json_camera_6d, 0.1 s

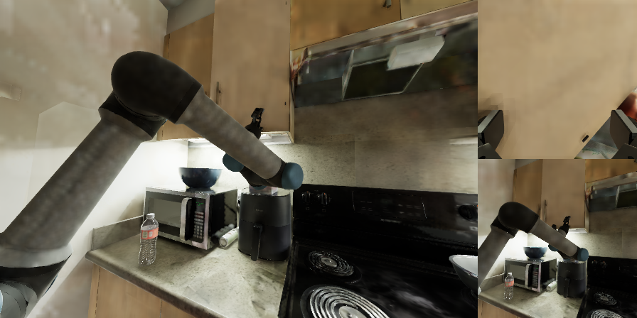R 100 -178 676, 42 -65 64, -3 -71 -70, 85. Camera 400, 4 -100 8
{"arm": {"position": [0.100, -0.178, 0.676], "rotation": [-0.909, -0.273, 0.316, -0.032, -0.709, -0.704], "gripper": 0.085}}

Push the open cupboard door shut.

{"arm": {"position": [0.097, -0.178, 0.690], "rotation": [-0.901, -0.197, 0.385, -0.123, -0.737, -0.665], "gripper": 0.085}}
